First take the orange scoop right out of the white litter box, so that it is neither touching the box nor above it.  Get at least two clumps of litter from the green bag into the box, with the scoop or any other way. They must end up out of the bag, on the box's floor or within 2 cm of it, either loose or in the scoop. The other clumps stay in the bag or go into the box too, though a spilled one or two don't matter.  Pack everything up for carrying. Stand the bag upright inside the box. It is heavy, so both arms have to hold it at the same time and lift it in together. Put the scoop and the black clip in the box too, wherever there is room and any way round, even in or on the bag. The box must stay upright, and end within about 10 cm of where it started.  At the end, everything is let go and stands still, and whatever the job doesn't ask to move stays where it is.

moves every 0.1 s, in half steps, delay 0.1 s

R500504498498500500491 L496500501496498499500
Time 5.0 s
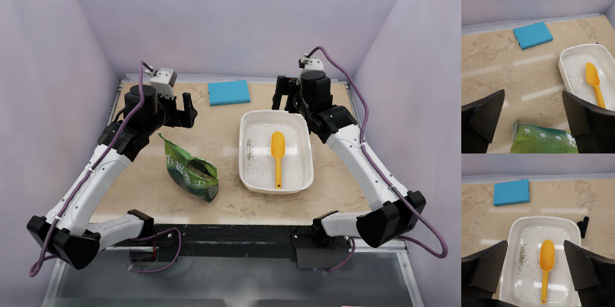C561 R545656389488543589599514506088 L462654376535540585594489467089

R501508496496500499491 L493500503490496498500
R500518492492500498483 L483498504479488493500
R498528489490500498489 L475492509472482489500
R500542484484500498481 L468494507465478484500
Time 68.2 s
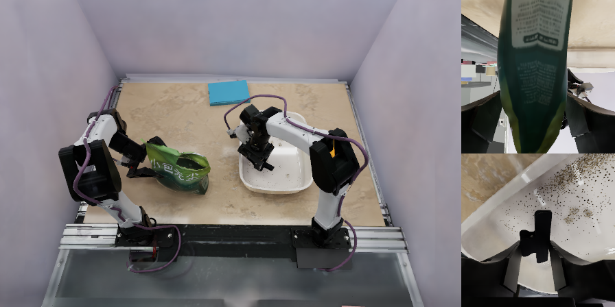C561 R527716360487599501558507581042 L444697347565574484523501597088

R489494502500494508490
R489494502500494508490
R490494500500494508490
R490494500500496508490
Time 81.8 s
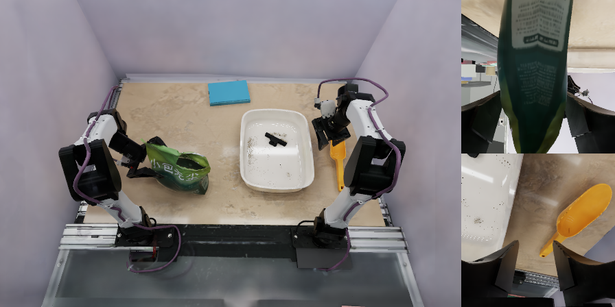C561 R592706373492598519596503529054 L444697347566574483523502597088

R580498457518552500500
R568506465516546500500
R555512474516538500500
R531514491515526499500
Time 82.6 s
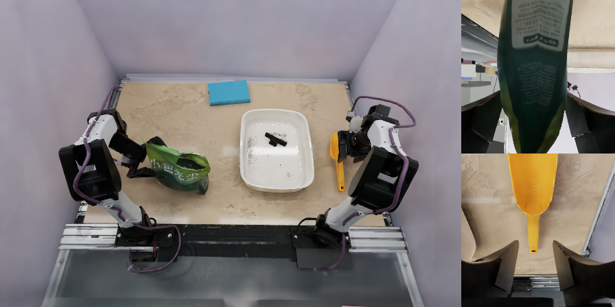C561 R609712362501597526600500496054 L444697347566574483523502597088

R494486509510504502500
R492486508508504502500
R492486506508504502500
R490486506508504502500
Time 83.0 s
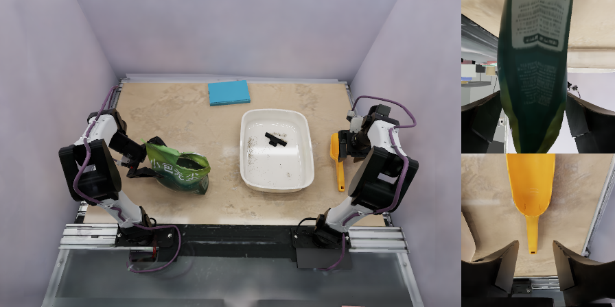C561 R610712363501596527600500495054 L444697347566574483523502597088

R491490504506502501500
R491496504
R493502503
R495504503
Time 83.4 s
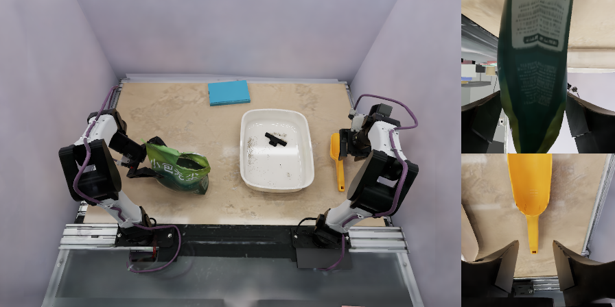C561 R609710363503595530600499493054 L444697347566574483523502597088

R498504501
R498504500
hold
hold
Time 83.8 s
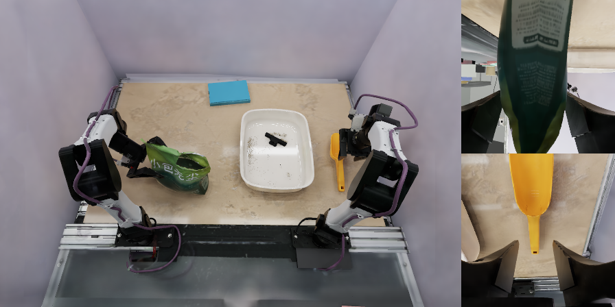C561 R609710363502595530600500493054 L444697347566574483523502597088

hold
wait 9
R498510500
R496518501
R493540503
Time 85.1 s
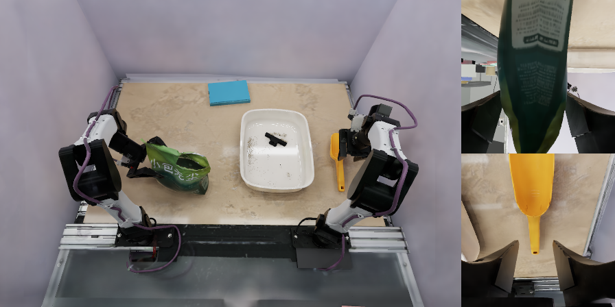C561 R609711363501596529600501493054 L444697347566574483523502597088

R492554506
R491564510502502499500
R494562515
R500552518505502497500
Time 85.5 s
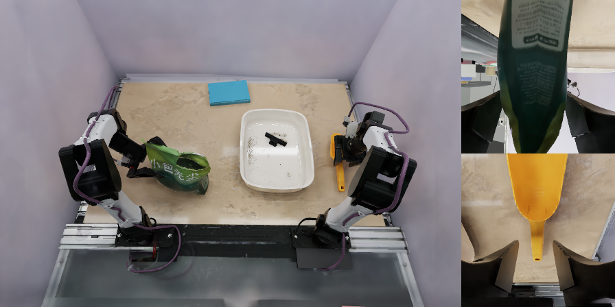C561 R607720361500596527600502494054 L444697347566574483523502597088

R505544522505502497500
R506532520505502495500
R504524517505502495500
R501510513505502497500
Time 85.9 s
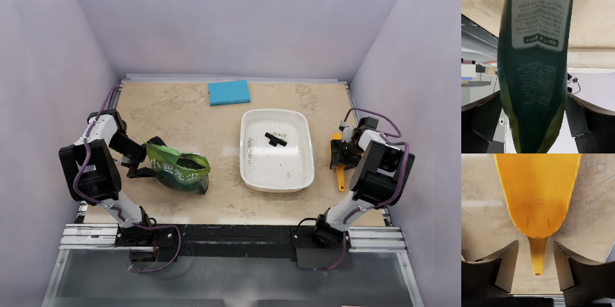C561 R607727362500596526600502494054 L444697347566574483523502597088

R504502511
R502498509
R501498506
R501498504
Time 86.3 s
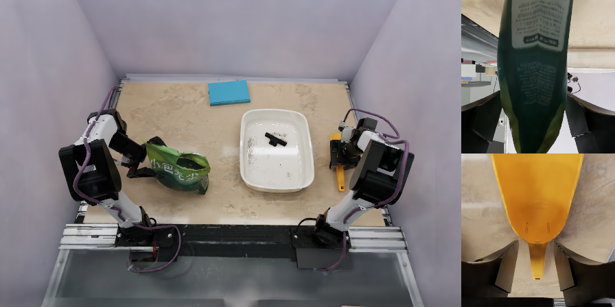C561 R607728363500596528600502494054 L444697347566574483523502597088

R501498504
R501498504
hold
R501498504503502497460
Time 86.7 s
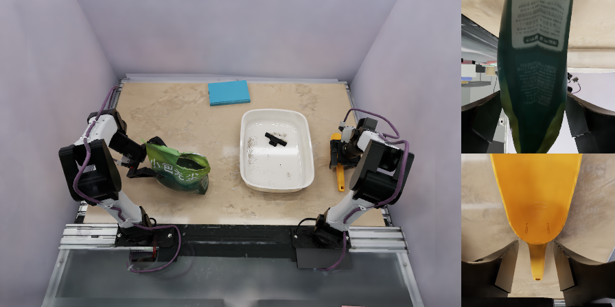C561 R607728363500596528600502493054 L444697347566574483523502597088

R501498502505500497460
R501500502505500497460
R500500498502500499479
R500500498502500499479
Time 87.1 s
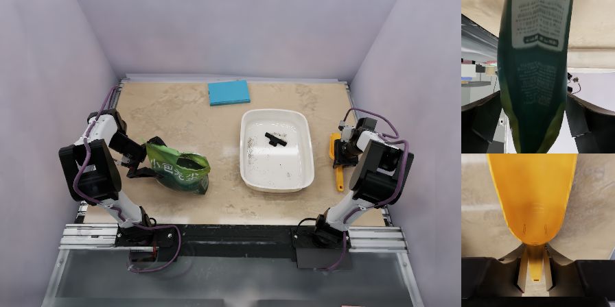C561 R607728364501596529600501493022 L444697347566574483523502597088

R500500498502500500479
hold
hold
hold
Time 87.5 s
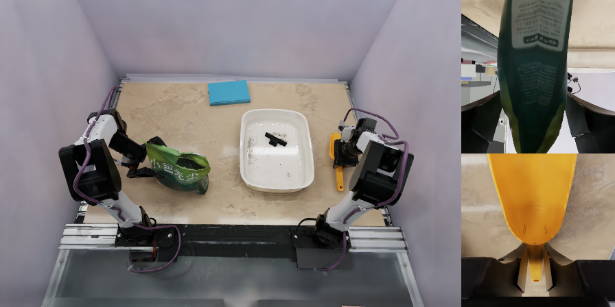C561 R607728364501595530600501493022 L444697347566574483523502597088

hold
R500484498
R500470498498498500490
R500432498498494500490
R500392500498492500490
R497362505500486498490
R488352505502480499490
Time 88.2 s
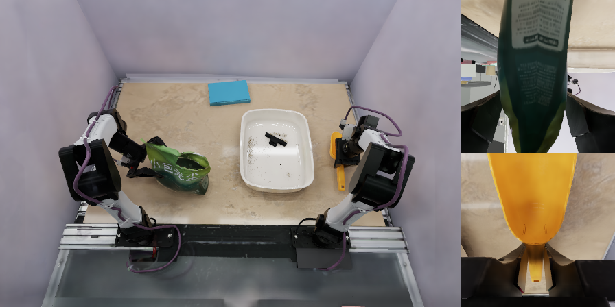C561 R607722364501596529600501494022 L444697347566574483523502597088

R457382492496470501490
R425414480489460504490
R395440475487448503490
R387448475489444502490
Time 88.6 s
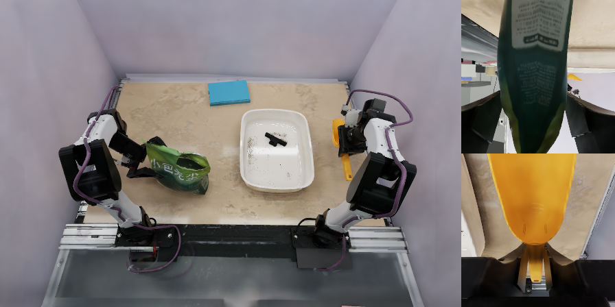C561 R605706366500595532600499503022 L444697347566574483523502597088

R388448478496442501490
R391446483500444500490
R393452483500444500490
R393456483500444500490
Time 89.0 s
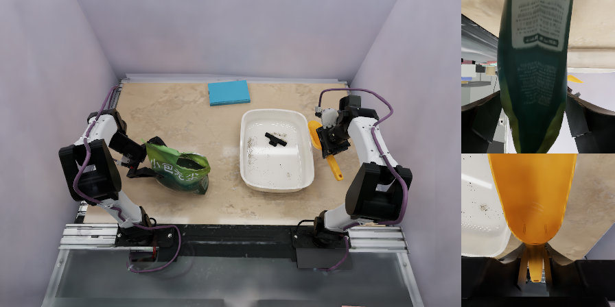C561 R587702363492596525595500530022 L444697347566574483523502597088

R395460482500444500490
R398460480502444500490
R400458481501444502490
R400458479503444503490
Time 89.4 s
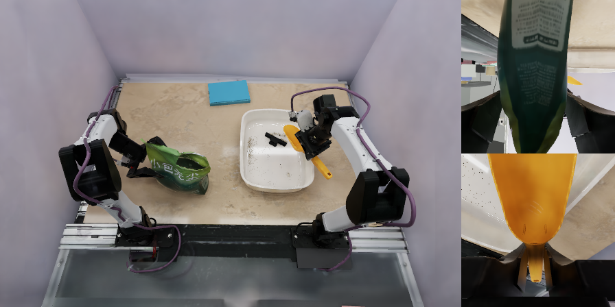C561 R569700360486597520581500559022 L444697347566574483523502597088

R403474477503444503490
R404492471503444505490
R415518468501446506490
R424544466500448508490
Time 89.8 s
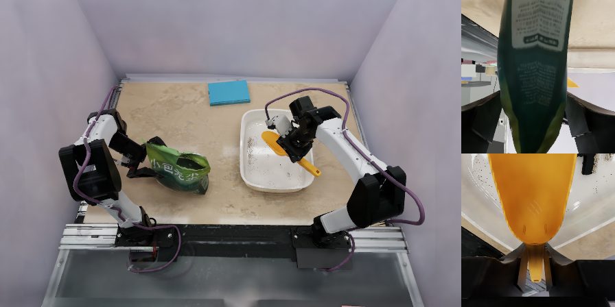C561 R555698357481597517564499577022 L444697347566574483523502597088

R444572475500456508490
R456586486502462509490
R469588503506470510490
R474588514508476510490
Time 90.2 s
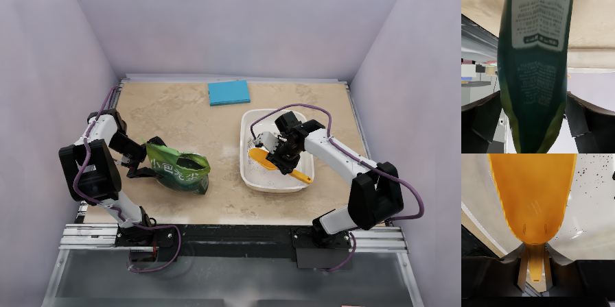C561 R547709351477597509546502589022 L444697347566574483523502597088

R475580517506482510490
R477570517504486509490
R481546512503490507490
R484534507499492506490
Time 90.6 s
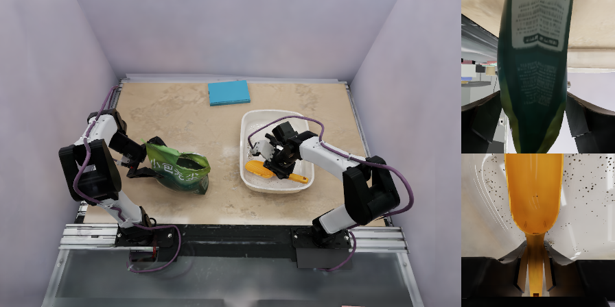C561 R546722352474596511539500592022 L444697347566574483523502597088

R489526502497494503490
R490518498496494501490
R493512496496494501490
R495512495494494499490
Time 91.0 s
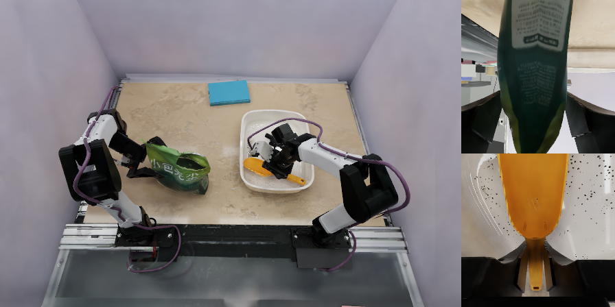C561 R545724353472595512538499592022 L444697347566574483523502597088

R495510495494494499490
R496510493494494499490
R496510493496496501516
R496508493497496503516
R496508493497496503515
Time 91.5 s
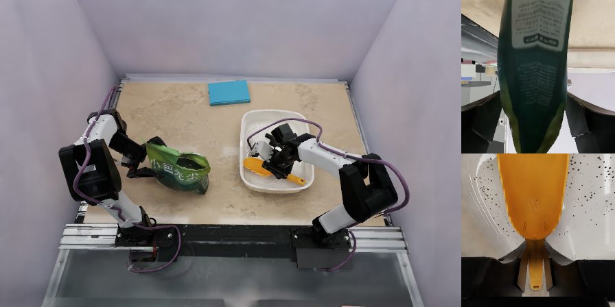C561 R545724353472595512538499593022 L444697347566574483523502597088

R495500497499496504500
R493494503
R495494503
R495494503
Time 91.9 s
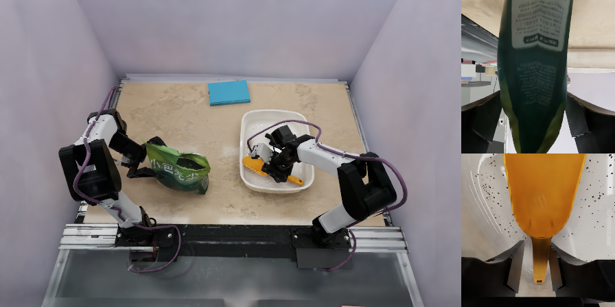C561 R545726352472595510537501593037 L444697347566574483523502597088

R495494503
R497494503
R497494503
R497496503
R497496503
R499496504
R499496504
R499496504
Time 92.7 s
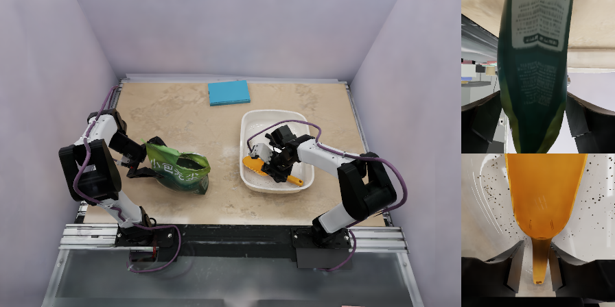C561 R544726352471595510536502593037 L444697347566574483523502597088

R499496504
R500496502
R500496502
R500496502
R500496502
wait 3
R501484502
R501470502
R500432500
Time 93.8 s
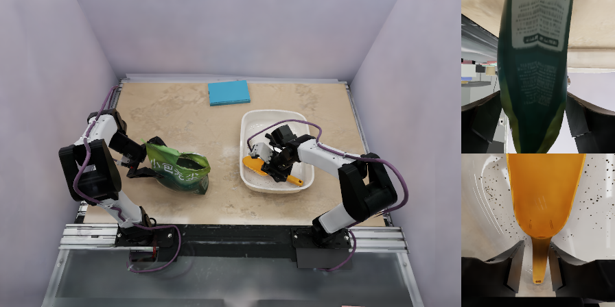C561 R544725352470595511536501593037 L444697347566574483523502597088

R501404494
R485386484496500501524
R471386473495500503524
R447402457493500504527
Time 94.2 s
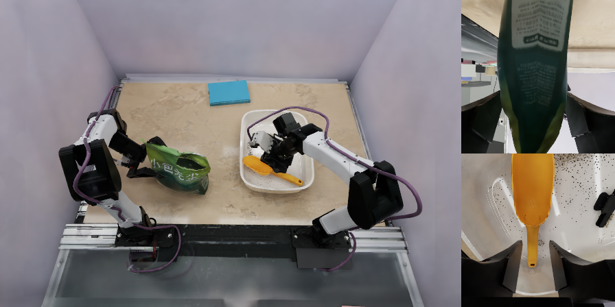C561 R541709356466593517535496593051 L444697347566574483523502597088

R428414448492502506511
R415420449496506509508
R412418457499510512500
R413416467503514513500
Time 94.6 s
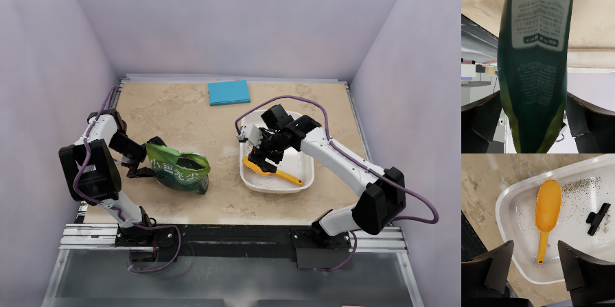C561 R527693351459589517531496595070 L444697347566574483523502597088

R413414476505514514500
R410418481507516514500
R407426484507516514500
R402438487505516512500
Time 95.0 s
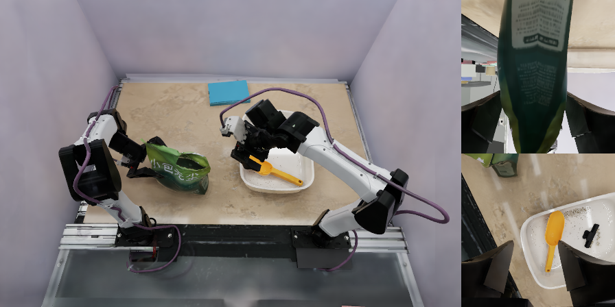C561 R510676346447582522531494595070 L444697347566574483523502597088

R397442492507518512500
R392446497509518512500
R387448498511518515500
R380454503512520517500
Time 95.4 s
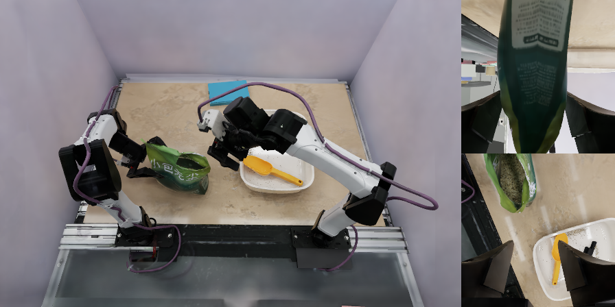C561 R493663342439575526532493594070 L444697347566574483523502597088

R373458507514520520500
R363466515516522520500
R355472521519522523500
R357482530519524523500
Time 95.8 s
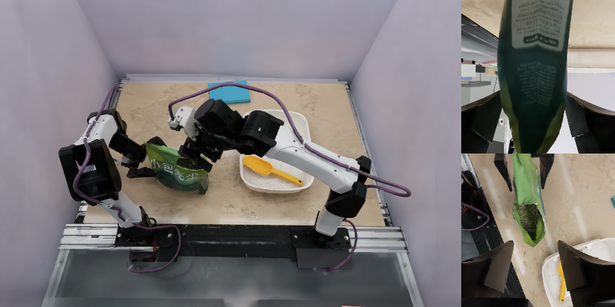C561 R474656339433567532535491593070 L444697347566574483523502597088

R360490535519524525500
R388494537518522521500
R414496535514520518500
R448496529511518513500
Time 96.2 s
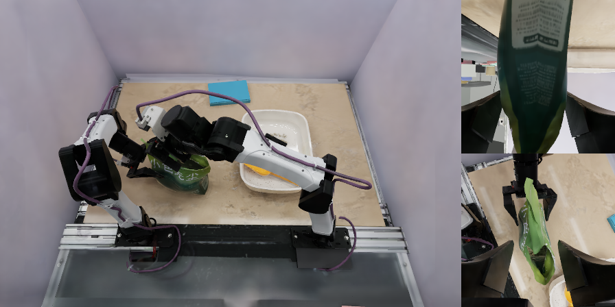C561 R455655341430559539540488591070 L444697347566574483523502597088

R470492524508516510500
R481494520506514508500
R483498519504512507500
R484506517505510505500
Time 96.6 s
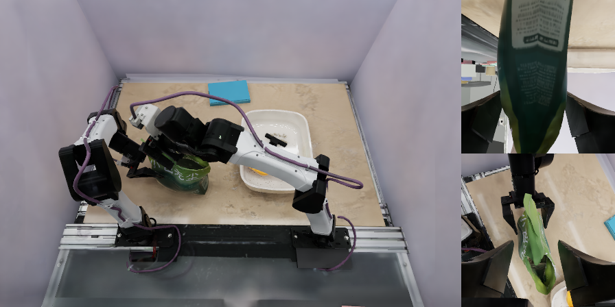C561 R452653342429556543543487589070 L444697347566574483523502597088

R484508515503510505500
R485512513503508503500
R490516508
R495516505
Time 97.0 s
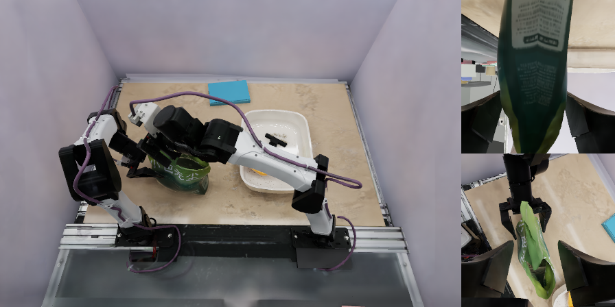C561 R450652344429552547547486587070 L444697347566574483523502597088

R500512500
R502508499
R502506499
hold
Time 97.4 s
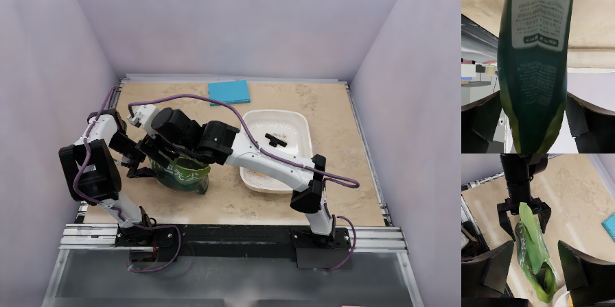C561 R449654344430553548548486587070 L444697347566574483523502597088

hold
R502496499
R502494499
R502494499
R502496499
R502494499
R500496498
R500496498
R500496498
R500496498
R502496499
R500496498
R498500500
R496504501
R486514505498498500500 L498500500500500498500
R478524507
R466538513499498498493 L496500499
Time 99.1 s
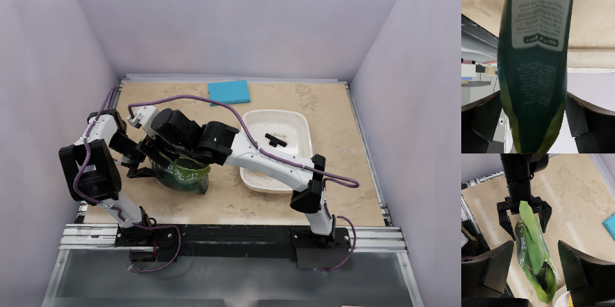C561 R449655344430553547548486587070 L444697347566574483523502597088

R457550517499500498493 L496502501499502496500
R454554520499500498491
R456546521
R465526518
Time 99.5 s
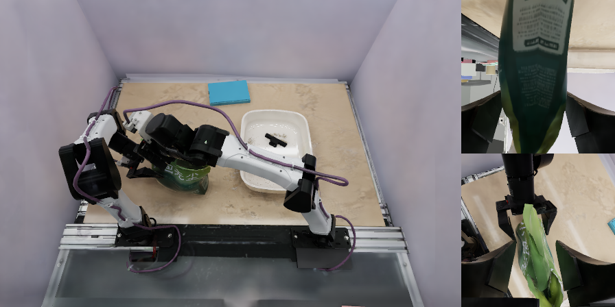C561 R445663345431556546547486587062 L444698347566573482523503597088

R471510518 L498496500
R478498515 L500496500
R482496514 L500496502
R486498515 L500496502
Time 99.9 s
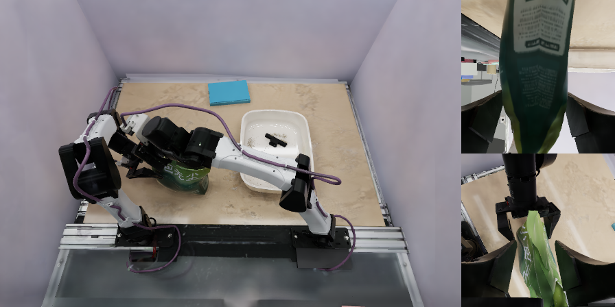C561 R443665345431556546546486587061 L444698347567572482524502597088

R489500514
R489502514
R489502514
R489504512501500502460 L500500500500498502460
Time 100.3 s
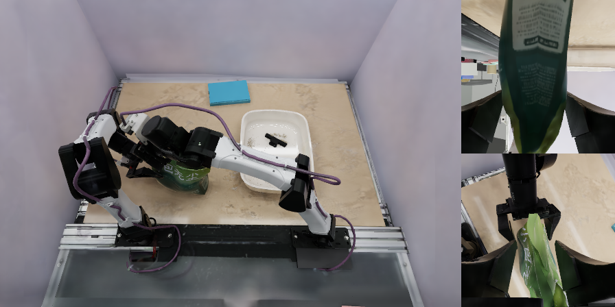C561 R442665346430555546547486587061 L444697347567572482524502597088

R494502507503500503460 L500502500501500504460
R499500504503500505460 L500502500501500504460
R500500502503498507478 L500502500501500504460
R502500499503498505483 L500502500501500504460
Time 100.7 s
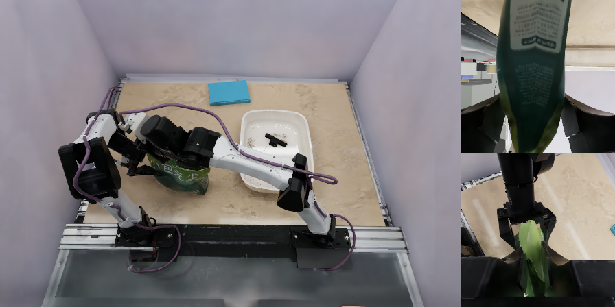C561 R440665348430553548548485587017 L444697347567572483523502597074

R504500493499498504486 L500502500503502503460
R504500491498498501486
R504500493498498501486
R504500493
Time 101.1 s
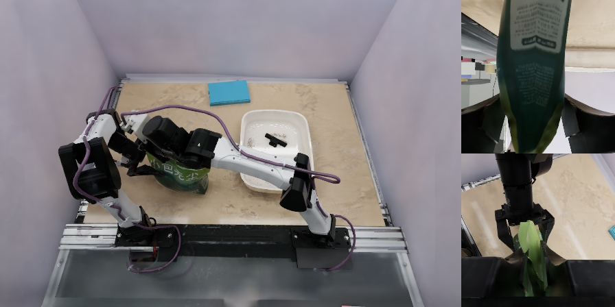C561 R440665348429551548548484586015 L444697347567572483522503597074

R504500493
R504500493
R503500495
R503500495
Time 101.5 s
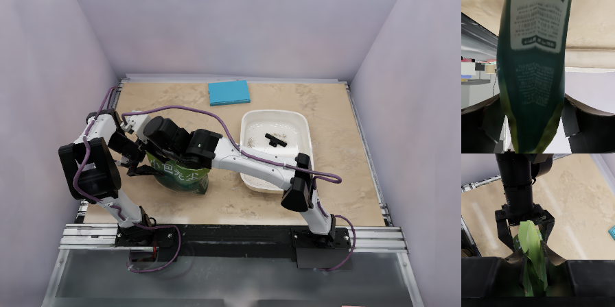C561 R440665348429551549548484586015 L444697347567573483522503597074

R503500495
R503500495
R503500495
R503500495
R503500495
R503500495
R503500497
R503500497
R503500497
R503500497
R503502497
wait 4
R501494496 L498496500502500500490
R501488494500498498490 L500490500504498499490
R501470486504494499490 L501472496506494499490
R502454482509490498490 L503456497511490498490
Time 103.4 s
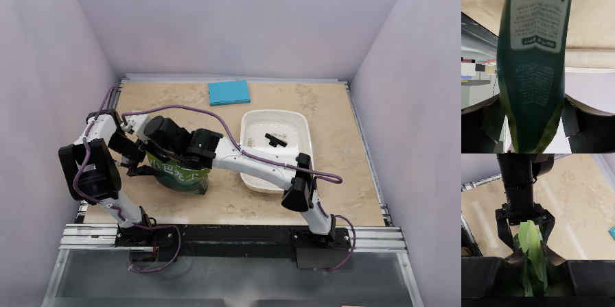C561 R441665348428552547546484587015 L444697347566573483523503597074

R505428479515488499490 L511432498515484495490
R509406479520488503490 L520410503519480490490
R525388498525494506490 L546394521518482486490
R538378515531498509490 L567384538517486481490
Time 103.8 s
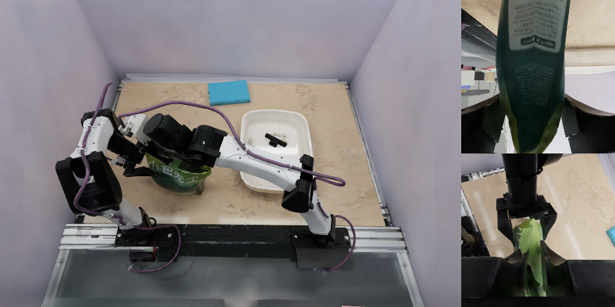C561 R444660343428555542539482590015 L443691344561579489521497598074

R553372529533502510490 L583378559520490478490
R563366531535502510490 L594370561520492474490
R569366531532500512490 L606372556515492471490
R575370530530502513490 L613378551511494470490
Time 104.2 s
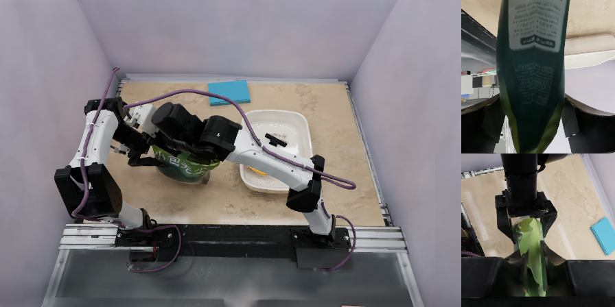C561 R453649346430553547541475588015 L451680349558581495523490597073

R577382532526502512490 L614390547505496470490
R572392533524504512490 L612400549503500470490
R554408533522504513490 L594418547501500471490
R553414535522504513490 L594426547501500471490
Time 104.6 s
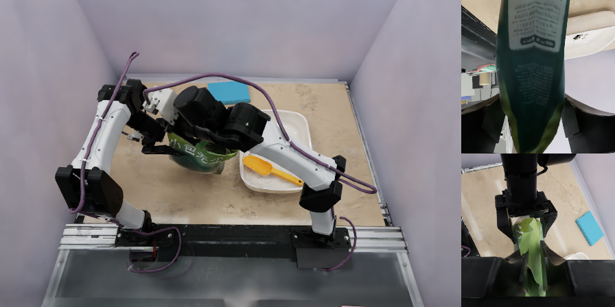C561 R466639349432552552544472586015 L465670354558581496526486596073

R558414534522504513490 L596428545499498471490
R552418531522502513490 L590430544499498471490
R558424534522502511490 L598436548499498471490
R561428537522502511490 L602444549498496473490
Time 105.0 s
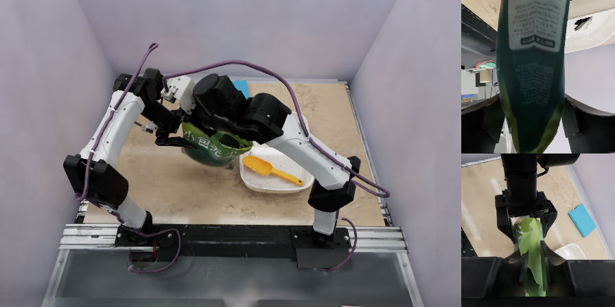C561 R476634352434552554547472584015 L476665357558581494530486594073

R555434536520502511490 L594450547498496473490
R561434537520502511490 L602450549498496473490
R562434541522502511490 L603450553498496473490
R554436540522502513490 L594452553498496473490
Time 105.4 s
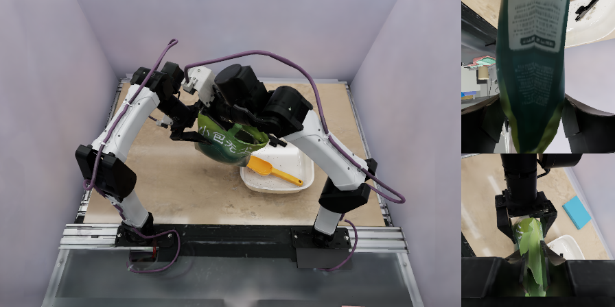C561 R487632355437554556549473583015 L487664360559580491533487594073

R559442537522500511490 L600458554498496473490
R561446537522500511490 L601464550498494473490
R551448537522498511490 L594464547498494475490
R555448536524498510490 L599466552498494473490
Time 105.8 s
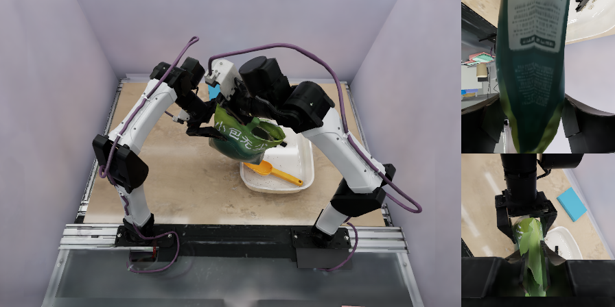C561 R498632359439555557551473582015 L498663362560579488535488593073

R557448538524498510490 L602466555500494473490
R551448539524498510490 L595466551500494473490
R547458538524496510490 L592476553498494473490
R540464540522498509490 L584484553498494473490
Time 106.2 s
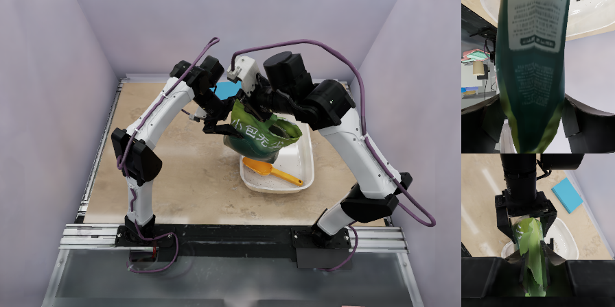C561 R511633362441557557553474581015 L512664365561578485537489592073

R534468541524498510490 L578488551498494475490
R520462536524496510490 L567484549500494475490
R513458534526496510490 L558480549500492475490
R508454535526494510490 L551476547502492476490
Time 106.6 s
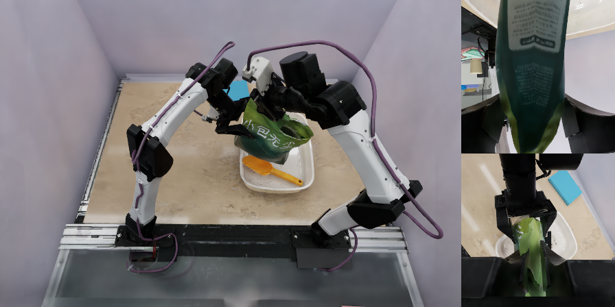C561 R519637365443559557555476580015 L520668367561577482538490592073

R505452532526494512490 L545474545502492476490
R503452531526494512490 L545474545502492476490
R497452528526494512490 L543474543502494476490
R496450528528496513490 L539470542502494476490
